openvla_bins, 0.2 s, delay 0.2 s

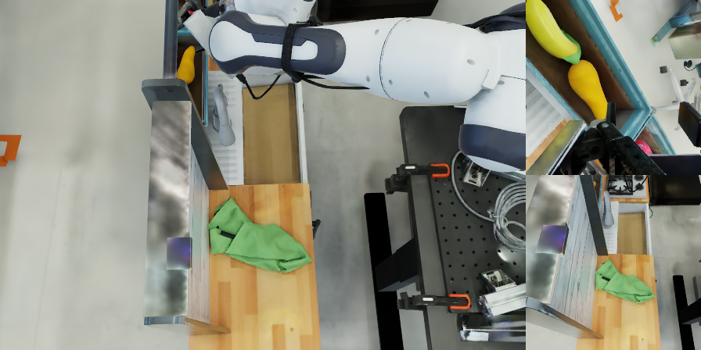R -158 -294 1058, -64 6 76, -61 -65 -46, 57. Camera 1148, 0 -33 -94

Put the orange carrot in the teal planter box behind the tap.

132 127 126 129 128 127 254
